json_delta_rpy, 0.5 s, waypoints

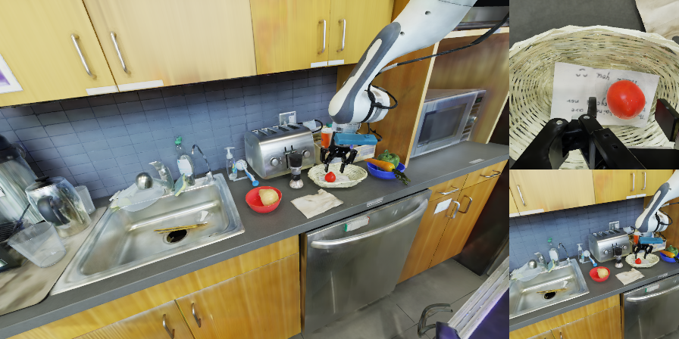R 567 -30 70, 8 12 -99, 48 86 14, 60. Camera 77 559 451, 82 -38 -43, -46 -88 -12

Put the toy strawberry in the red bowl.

{"arm": {"position": {"x": 10.1, "y": 6.1, "z": -35.4}, "rotation": {"roll": -0.4, "pitch": -0.8, "yaw": -1.4}, "grip": 0.70}}
